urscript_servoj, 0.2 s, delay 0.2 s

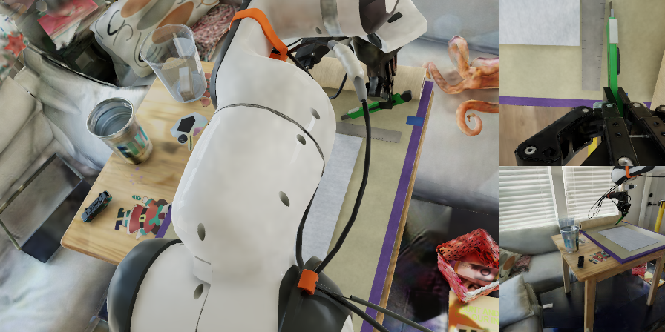R joints -11 34 -4 -65 -7 95 90, 678 -205 85, -10 -12 -99, 97 -23 -7, 7. Camera 151 -179 724, 51 26 -82, 13 -97 -22
servoj([-0.1966, 0.5872, -0.0648, -1.1280, -0.1195, 1.6497, 1.5742])
rq_move(233)

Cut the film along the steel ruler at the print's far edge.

servoj([-0.2174, 0.6019, -0.0688, -1.1031, -0.1137, 1.6350, 1.5475])
rq_move(254)
